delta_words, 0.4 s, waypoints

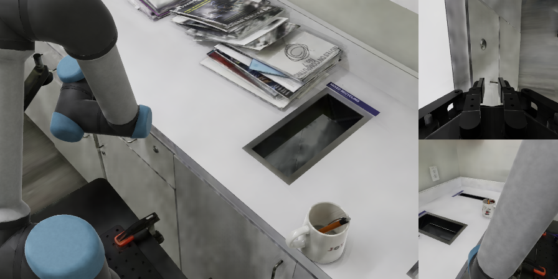R -229 1037 981, 29 93 23, -69 37 -63, 21. Camera 1020, 0 74 67, 100 0 0

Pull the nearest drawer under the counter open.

R left 64 down 49 away 36 tipaway 6 cw 1 tipright 11 close 1
